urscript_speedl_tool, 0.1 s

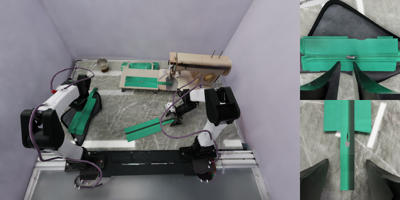R 135 839 354, -77 57 -28, -33 1 94, 68. L -399 754 389, -63 77 7, 18 6 98, 24. Camera 861, 2 86 51, 100 -2 0

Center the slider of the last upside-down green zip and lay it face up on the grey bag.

speedl(in_tool([0.000, 0.000, 0.000, 0.00, 0.00, 0.00]), a=5) # right
rq_move(65) # right
speedl(in_tool([0.000, 0.000, 0.000, 0.00, 0.00, 0.00]), a=5) # left
rq_move(185) # left
